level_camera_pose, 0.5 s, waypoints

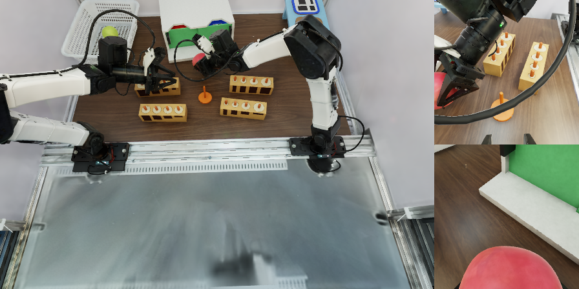R -65 680 657, -62 60 51, 63 0 78, 63. L -156 576 490, 90 39 22, 24 -1 -97, 23. Camera 746, 0 92 39, 100 0 0
R484670414438560551563500578063 L461644372590539522524499403023

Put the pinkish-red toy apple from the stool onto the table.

R484677413438561550562500578023 L461644372590539522524499403024
